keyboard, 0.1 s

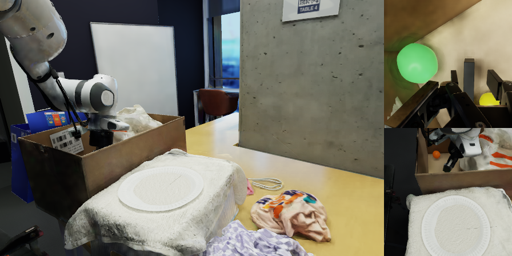R -329 369 702, -11 96 -26, -50 17 85, 43. Camera 481, -1 27 96, 100 4 0

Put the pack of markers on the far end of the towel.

-
